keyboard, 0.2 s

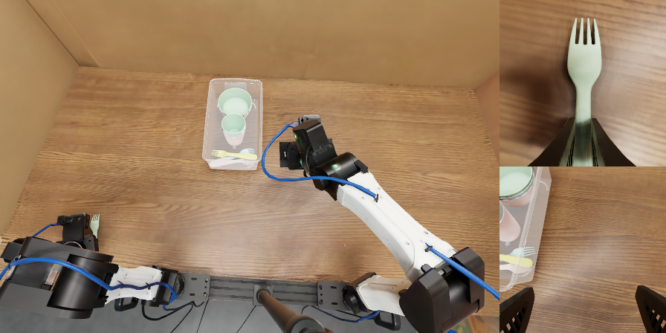R 149 679 336, -5 77 63, 100 0 8, 89. L -459 848 99, -4 94 35, 99 -1 16, 14. Camera 862, 1 92 38, 100 -1 0

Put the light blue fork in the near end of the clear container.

L> r11 w4 e1 j1 x14
